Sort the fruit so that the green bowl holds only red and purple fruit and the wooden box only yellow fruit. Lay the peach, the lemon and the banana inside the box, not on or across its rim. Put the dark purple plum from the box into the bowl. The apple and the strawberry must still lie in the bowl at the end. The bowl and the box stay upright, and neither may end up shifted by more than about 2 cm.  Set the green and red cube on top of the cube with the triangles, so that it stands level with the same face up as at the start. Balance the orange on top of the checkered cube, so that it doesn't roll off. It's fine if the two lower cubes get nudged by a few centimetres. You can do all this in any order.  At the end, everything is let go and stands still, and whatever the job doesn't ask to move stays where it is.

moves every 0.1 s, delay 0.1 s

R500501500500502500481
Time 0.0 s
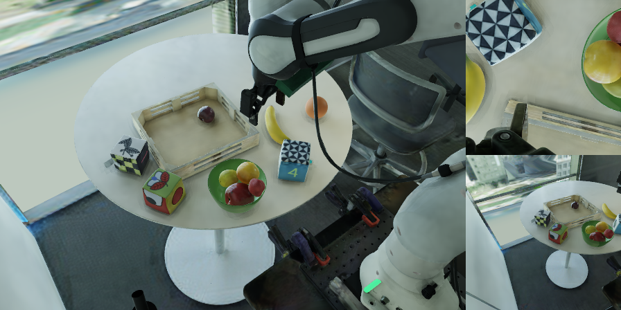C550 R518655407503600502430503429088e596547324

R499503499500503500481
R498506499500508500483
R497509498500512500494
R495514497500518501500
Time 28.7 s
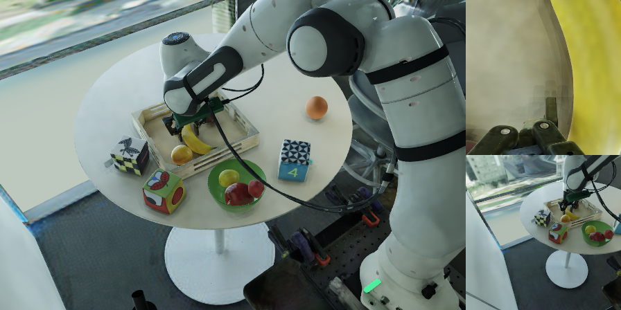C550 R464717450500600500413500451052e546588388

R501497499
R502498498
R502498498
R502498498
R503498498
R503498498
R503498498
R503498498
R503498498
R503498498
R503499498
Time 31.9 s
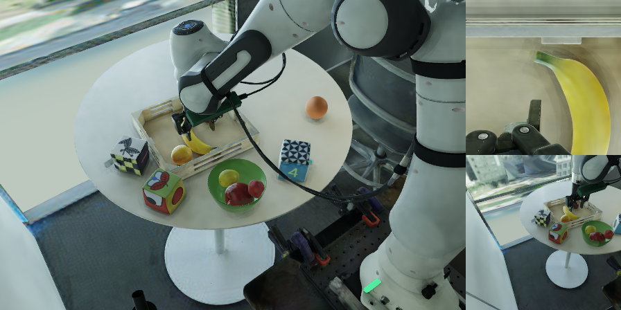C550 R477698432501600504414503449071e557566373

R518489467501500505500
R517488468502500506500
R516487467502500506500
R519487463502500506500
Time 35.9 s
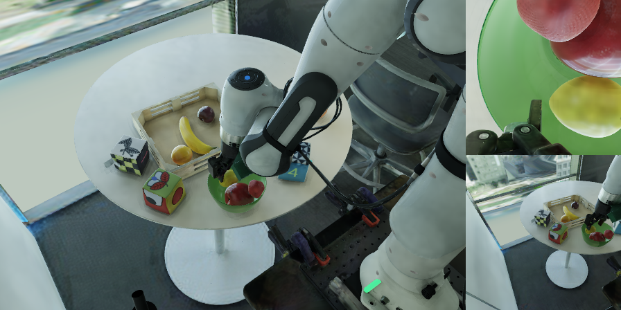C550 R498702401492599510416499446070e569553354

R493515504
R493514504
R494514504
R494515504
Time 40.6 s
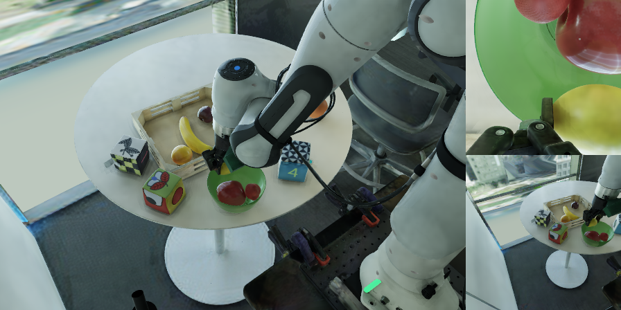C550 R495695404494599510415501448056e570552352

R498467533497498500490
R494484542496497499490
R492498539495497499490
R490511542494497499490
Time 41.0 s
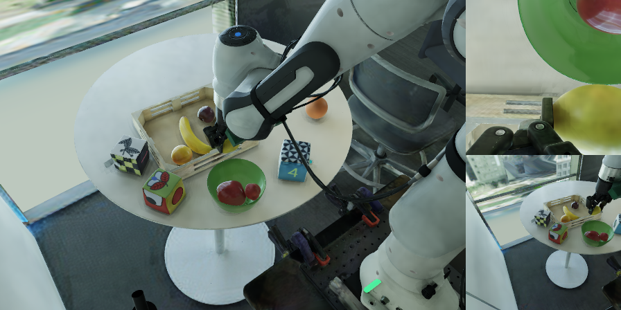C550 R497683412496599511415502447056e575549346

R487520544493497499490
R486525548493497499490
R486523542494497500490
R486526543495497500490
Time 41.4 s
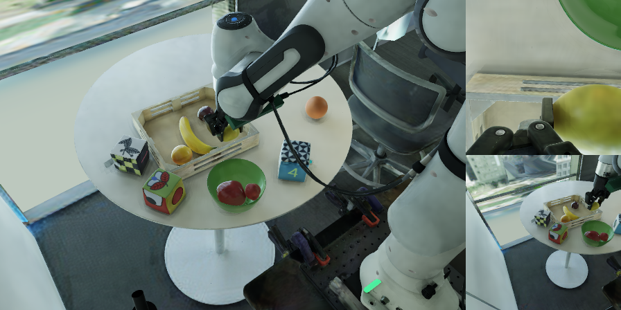C550 R497685422498600507416502446056e572552354

R487528544495497499490
R488530548495497498490
R489525539496497499490
R489532538497497499490
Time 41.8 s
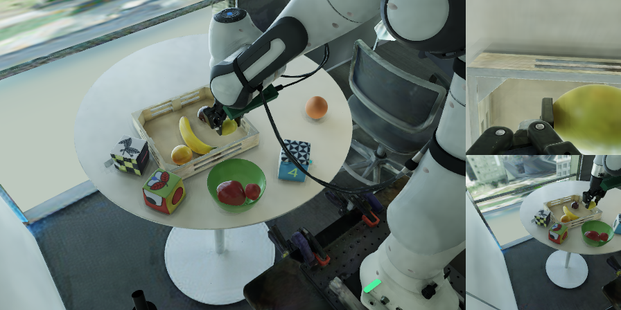C550 R495691434499600503417501444056e567557365

R490537536497497499490
R491537532497497499490
R491539527497497499490
R492538522497498500490
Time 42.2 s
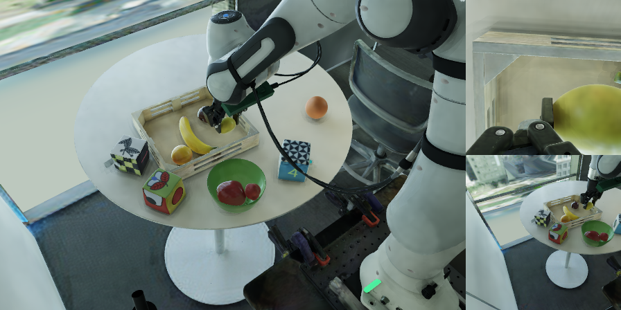C550 R495698440500600502418501443056e564562372

R493536518
R493532515
R493524513
R493522512
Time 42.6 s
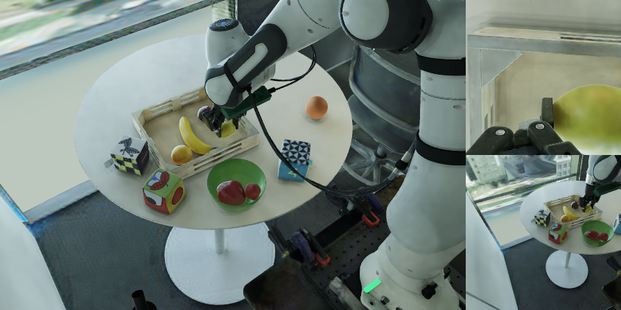C550 R495705443502600499418501443056e561566377

R492520511
R493520511501498502490
R492521511501498502490
R492521510501498502490
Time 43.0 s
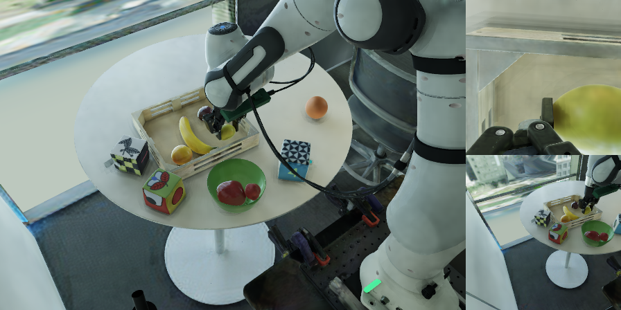C550 R495708443502600499418501443056e560568379

R492521510501498502490
R492520510501499503490
R492518510501499503490
R492515510502499503490
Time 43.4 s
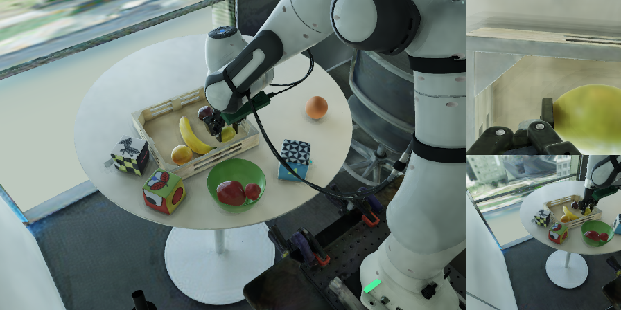C550 R495710443502600499418501443056e559569380

R492513509502499502516
R492512509501499502516
R492511508501499502516
R492511508501499502510
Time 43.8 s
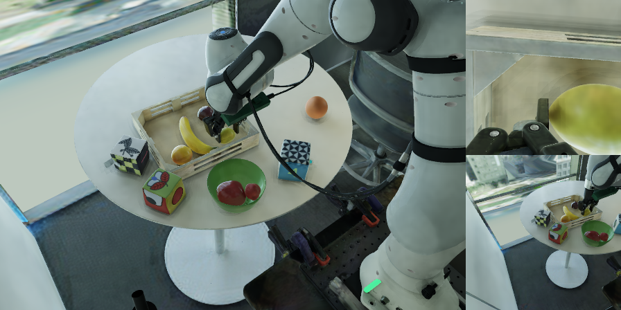C550 R494711444502600499418501442066e559570381

R494511507
R496509505
R498506503
R499502502
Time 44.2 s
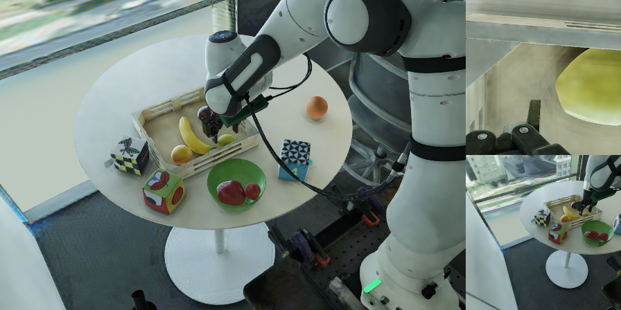C550 R493714445501600500418500442071e558572382

hold
R500497500
R501497499
R501497498
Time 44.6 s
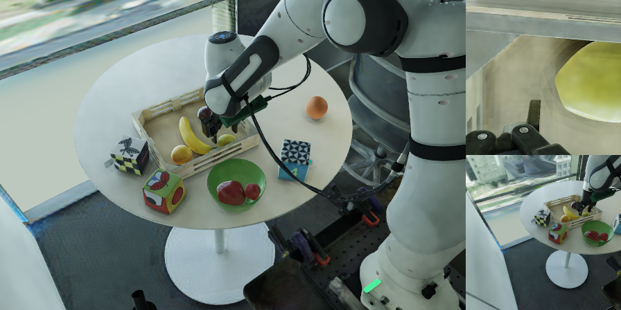C550 R492714446500600500419500442071e558573383

R502498498
R502498498
R502498498
R502498498
R502498498
R502498498
R502498498
R502498498
R502499498
R502499498
R502500498
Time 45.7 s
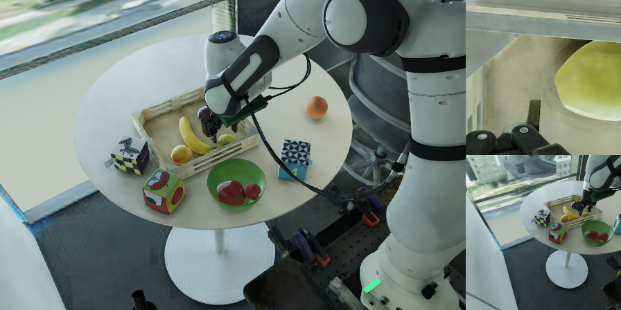C550 R492714446500600500419500442071e558572383

hold
hold
hold
hold
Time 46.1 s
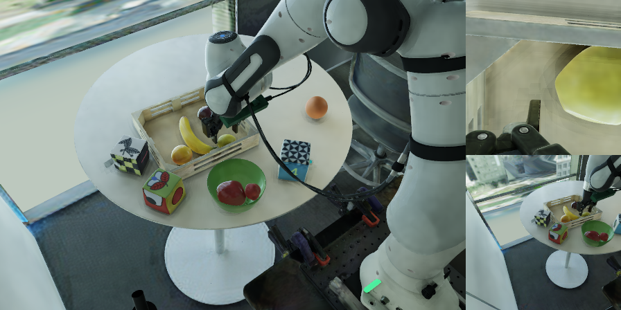C550 R493714446500600500419500442071e558572382

hold
R498497504
R496495507
R490488515
R485482523
R478473534
R472467542
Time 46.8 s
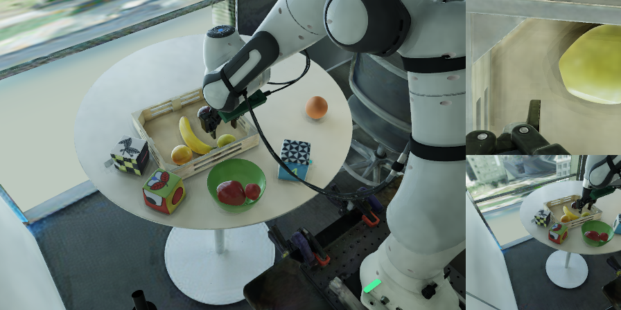C550 R491709450501600501419501442071e558572382

R468467546
R464471547
R468485537497500502500
R472497526497500502500
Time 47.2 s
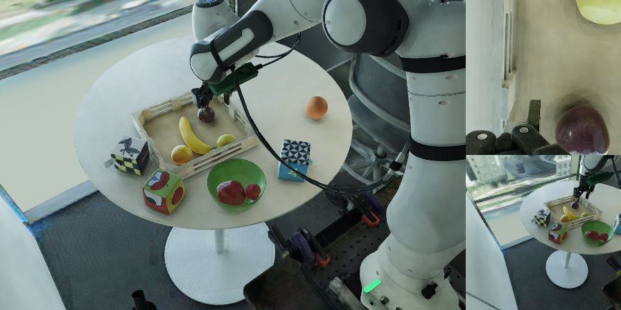C550 R485696463502600503419504442071e557573383

R478506517496500502500
R482509512496500502500
R484508511496500502500
R485506509497500502500
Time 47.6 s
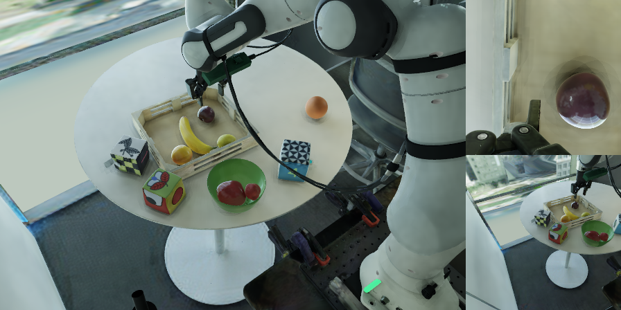C550 R482695467502600503419503442071e555576385

R485506509497500502500
R486507508497500502500
R487508506497500502500
R489509505497500502500
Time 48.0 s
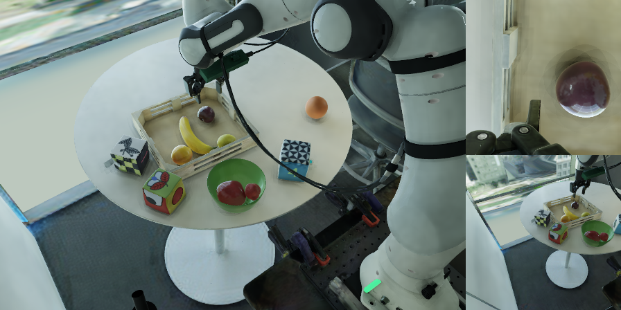C550 R480694469502600503419503442071e555578387

R491509503497500502500
R491509502496500502500
R492508502496500502500
R492507502497500502500
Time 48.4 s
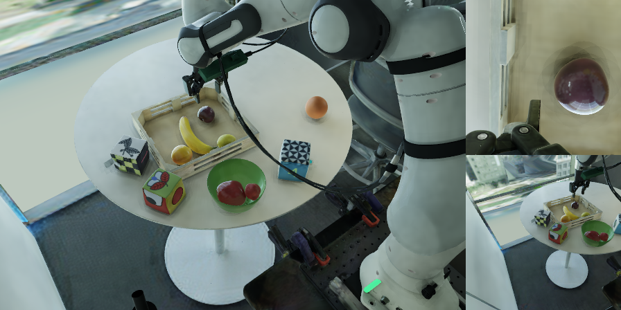C550 R480695469502600502419502442071e554579387

R494506502
R497503501
hold
hold
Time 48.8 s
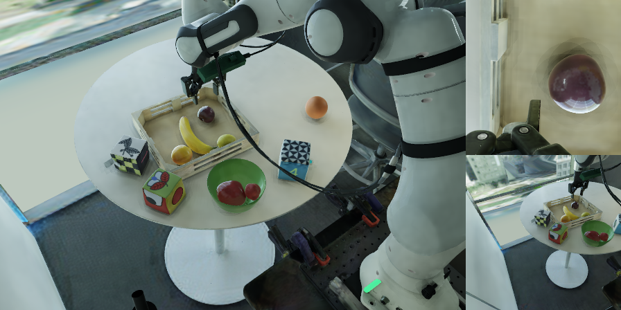C550 R478697470500600500419500442071e553582389

R500498498
R501498498
R502499498
R502499499
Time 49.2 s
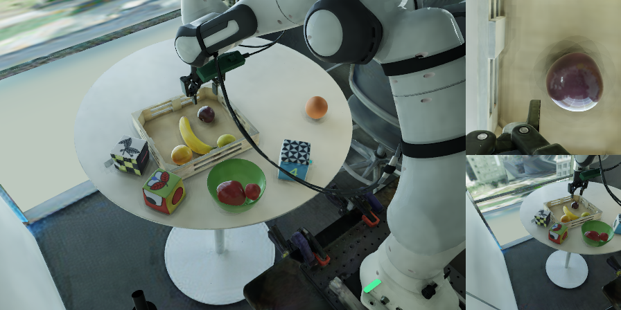C550 R477697470500600500419500442071e553582389

R502499499
R502499499
R502499499
R502499499
R502502499
R502506499
R502514500
R502523501
R501532503
R499537505
R497533508
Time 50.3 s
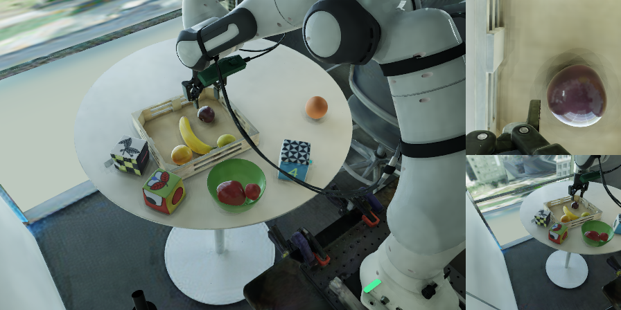C550 R479701468501600498419500442071e553583390

R497530509503500501500
R496526511503500501500
R496522511504500501500
R495519512504500501500
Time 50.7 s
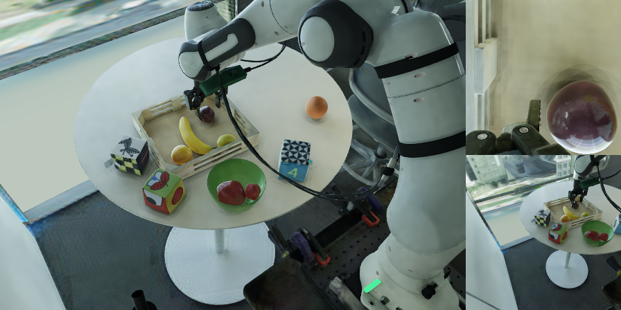C550 R479709468501600496418499442071e552587392

R495517512504499501500
R494516512504499501500
R494515512504499501500
R494514512504499501500
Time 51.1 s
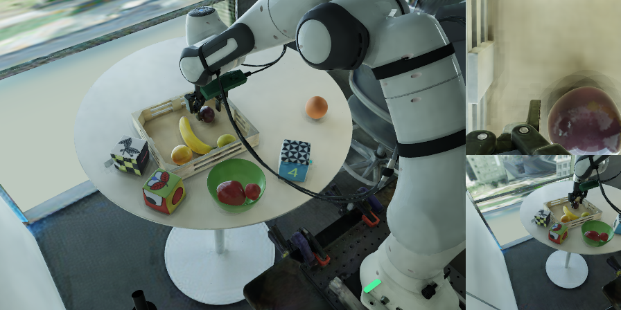C550 R479712468501600496418498442071e551589393

R495513511504499500500
R495513511504499500500
R495511512504499500500
R495509512505499500500
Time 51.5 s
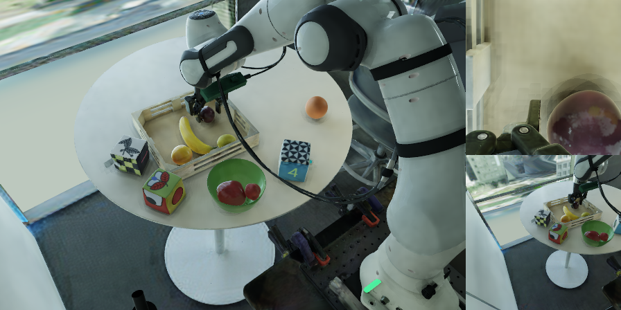C550 R479714468501600496418498442071e551590393

R495508512505499501500
R495507511505499500500
R496507511504499500500
R496507510504499500500
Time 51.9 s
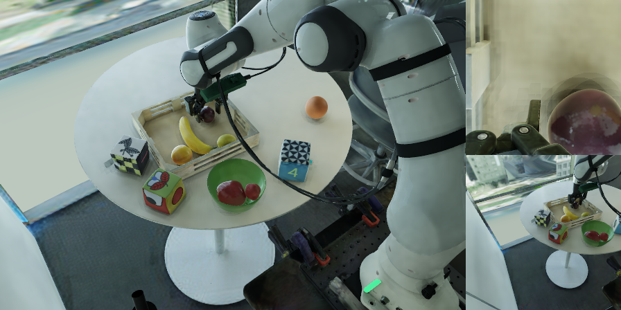C550 R479715468500600496418498443071e551590393

R496506509504499500500
R497505507503499500500
R498502504
R499500502
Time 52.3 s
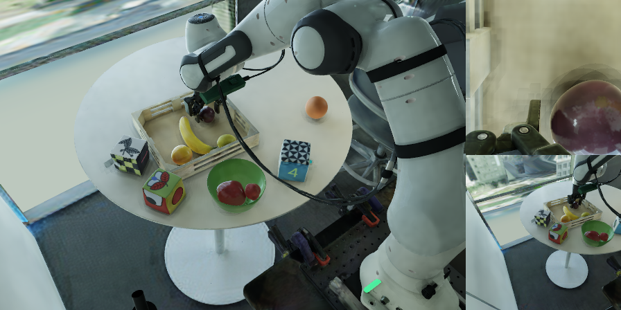C550 R478717470500600499419500442071e550592394

hold
R501498500
hold
R502499499
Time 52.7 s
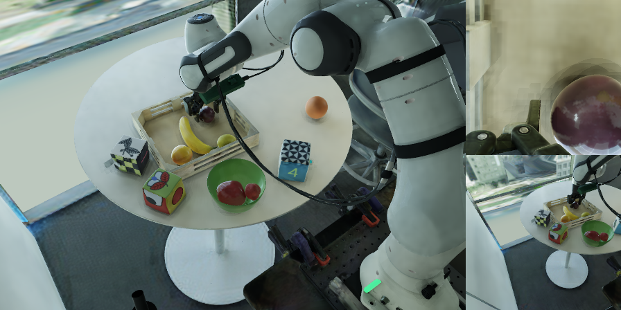C550 R478717471500600500419500441071e549592394

R501499498
R501499498
R501499498
R501499498
R501499498
R501499498500500500460
R501499498500500500460
R501499498500500500460
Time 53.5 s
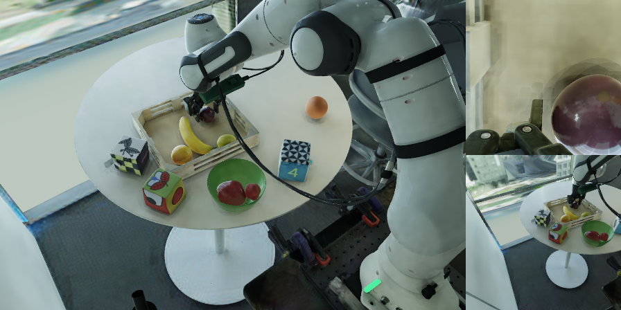C550 R478717471500600500419500442064e549592394

R501499498500500500460
R501500498500500500460
R501500498500500500460
R501500498500500500460
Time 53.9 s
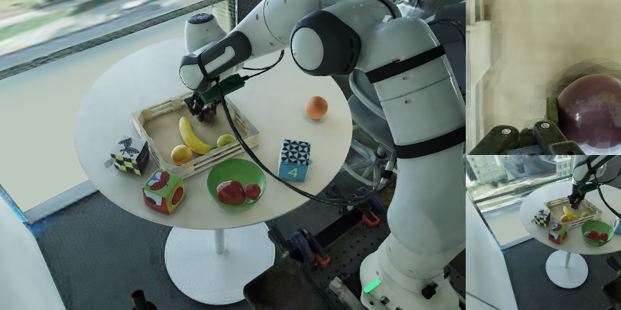C550 R478717471500600500419500442051e549592394

R501500498
R501500498
hold
hold
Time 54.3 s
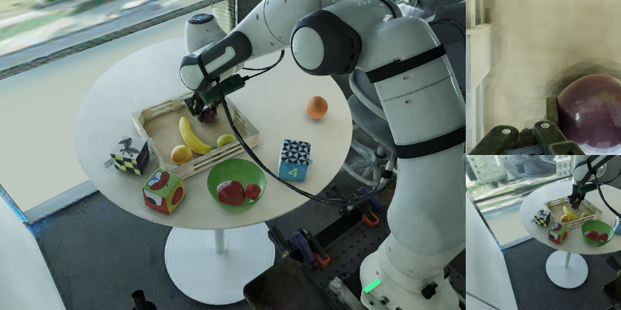C550 R478717471500600500419500442051e549592393

R500497500
R500494500
R502486496500502500490
R503479491500504500490
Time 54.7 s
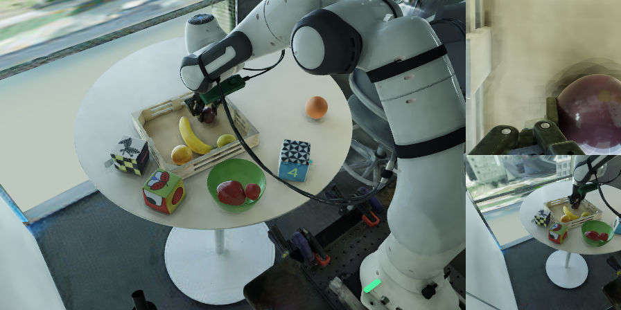C550 R478716470500600500418500442051e550590393

R508471480500509500490
R512466469499513500490
R515467460499516500490
R517469454499518501490
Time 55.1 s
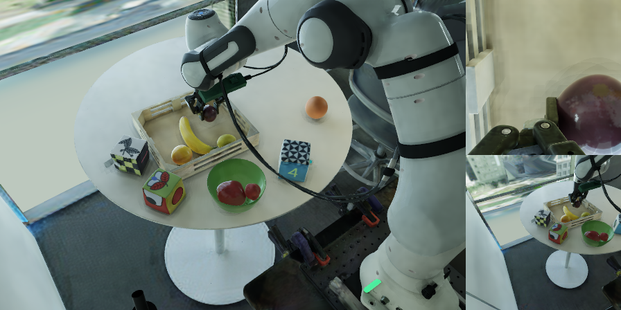C550 R480710466501600501414501449051e551585390

R517474454499518501490
R519477453499519502490
R519478454500520502490
R519479456500520502490
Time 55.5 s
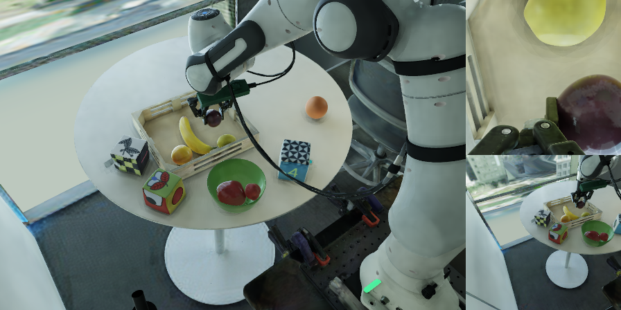C550 R485703452502600500406502467051e555572380

R519478456500520502490
R518478455500520502490
R517477457500520502490
R516477456500520502490
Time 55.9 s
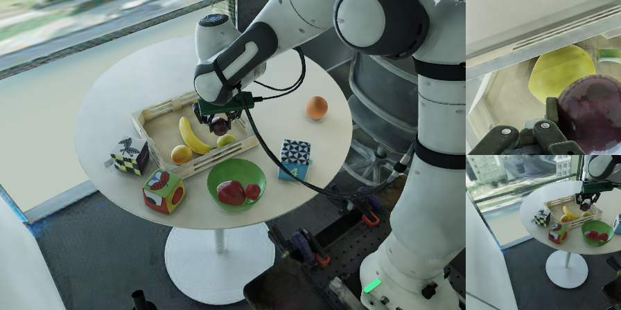C550 R490700440502600500401502483051e559564372

R516476456500520502490
R515477458500520502490
R515476458500520503490
R514476458500520503490
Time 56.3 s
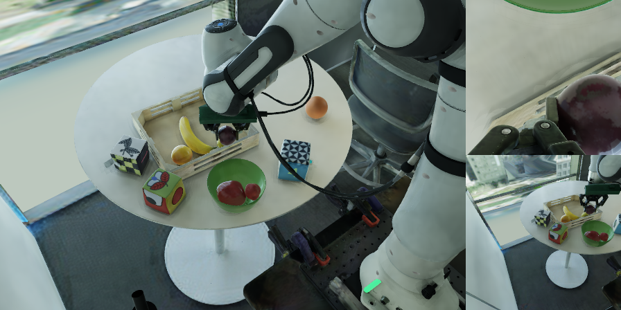C550 R497695426503600501400503505051e564557362

R514476459500520503490
R514479458500520503490
R513482457500521503490
R509485465500517503490
